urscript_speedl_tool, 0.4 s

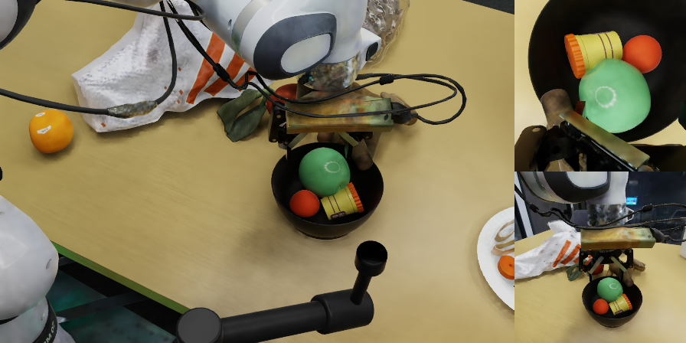R 89 774 711, 0 100 -1, -100 0 -4, 83. Camera 863, 0 75 66, 100 0 0

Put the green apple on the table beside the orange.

speedl(in_tool([-0.001, -0.019, 0.045, 0.00, 0.01, 0.01]), a=5)
rq_move(0)
